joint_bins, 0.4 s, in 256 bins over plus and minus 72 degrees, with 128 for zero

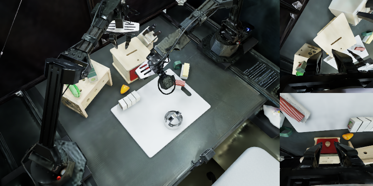R joints -4 21 5 -19 65 -81, 96 -42 82, 30 -2 -95, 7 100 0, 41. L joints 27 40 -48 0 96 -23, 231 -7 164, 0 -1 -100, -67 -75 0, 29. Camera -305 331 833, 39 -33 -86, -63 -77 0

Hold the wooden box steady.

126 129 129 128 125 127 179 128 128 135 128 122 128 0
